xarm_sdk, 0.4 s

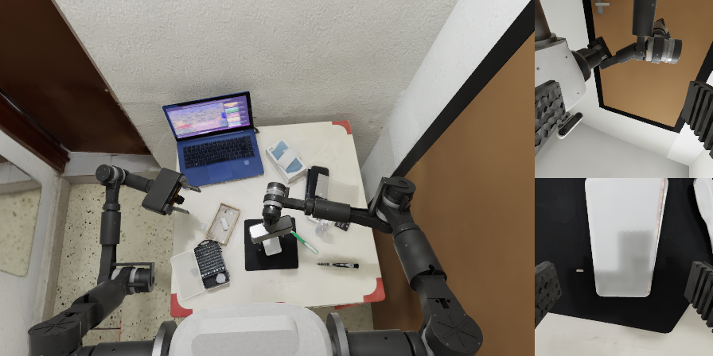R 376 -60 70, -1 0 -100, 26 -97 0, 80. L 447 191 305, -41 -89 21, 91 -42 -1, 72. Camera 60 -32 1358, 39 -2 -92, -4 -100 0
right.set_servo_cartesian([375.9, -60.0, 69.7, -180.0, 0.3, 15.1])
right.set_gripper_position(849)
left.set_servo_cartesian([446.7, 191.1, 304.6, -1.4, 77.6, -116.0])
left.set_gripper_position(769)

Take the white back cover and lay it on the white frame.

right.set_servo_cartesian([393.1, -56.7, 116.9, -179.9, -0.1, 15.2])
right.set_gripper_position(850)
left.set_servo_cartesian([446.8, 191.2, 304.7, -1.4, 77.6, -116.0])
left.set_gripper_position(770)
